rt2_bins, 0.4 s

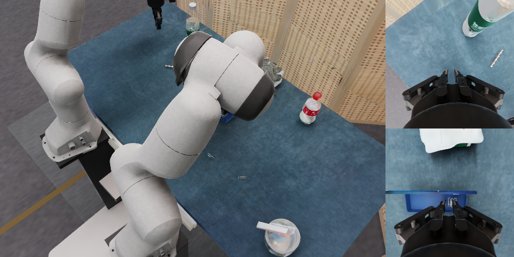R 489 -9 27, 6 0 -100, 4 -100 0, 18. L 543 509 101, -1 0 -100, -40 -92 1, 18. Camera -108 -572 1064, 35 45 -82, 78 -62 0

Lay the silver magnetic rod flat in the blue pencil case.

0 124 121 149 129 128 122 202 123 115 146 128 128 116 202
